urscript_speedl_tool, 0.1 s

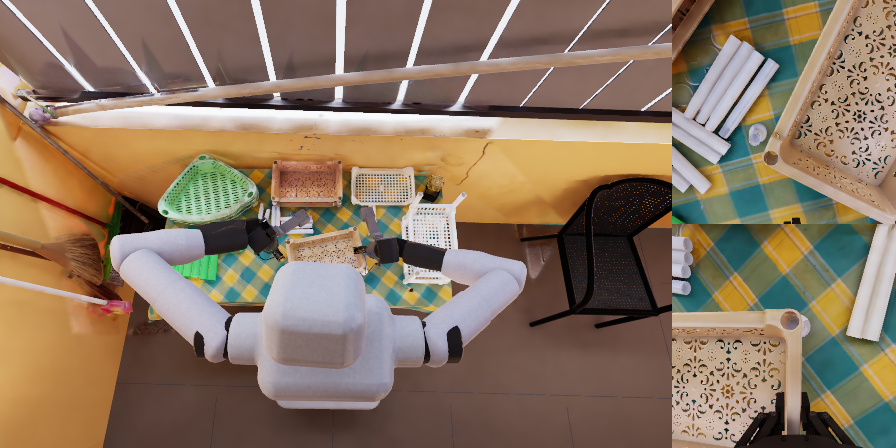R 106 1236 305, -24 94 22, 96 21 19, 13. L -192 1195 277, 2 100 2, 63 0 -77, 0. Camera 1309, 1 95 31, 100 -1 0

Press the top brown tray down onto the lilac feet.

speedl(in_tool([0.039, -0.017, -0.028, -0.09, -0.39, 0.10]), a=5) # right
rq_move(255) # right
speedl(in_tool([0.137, -0.118, 0.043, 0.00, 0.01, -1.25]), a=5) # left
rq_move(255) # left
